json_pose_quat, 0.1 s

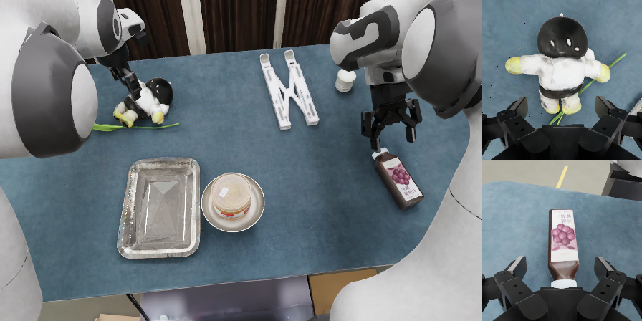R 420 -426 89, -71 -15 -69, -21 98 0, 85. L 645 224 118, 0 0 -100, -81 -58 0, 85. Camera 4 -16 824, 49 -4 -87, -10 -100 -1
{"right": {"position": [0.420, -0.426, 0.089], "rotation": [0.391, 0.099, -0.914, 0.042], "gripper": 0.085}, "left": {"position": [0.645, 0.224, 0.118], "rotation": [0.002, 0.890, -0.457, 0.001], "gripper": 0.085}}

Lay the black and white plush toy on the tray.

{"right": {"rotation": [0.390, 0.099, -0.914, 0.042]}, "left": {"position": [0.645, 0.224, 0.100], "rotation": [0.002, 0.889, -0.457, 0.002]}}
